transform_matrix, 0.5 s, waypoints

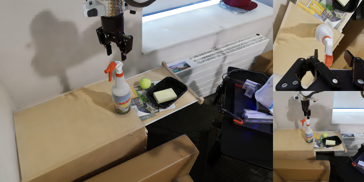R 663 248 327, -2 0 -100, -98 20 2, 65. Camera 376 780 762, 25 -64 -72, -93 -36 0
matrix: -0.197 -0.980 -0.021 0.663 -0.980 0.197 -0.003 0.248 0.007 0.020 -1.000 0.327; gripper: 0.065

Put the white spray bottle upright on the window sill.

matrix: -0.200 -0.980 -0.003 0.660 -0.980 0.200 -0.005 0.247 0.006 0.002 -1.000 0.263
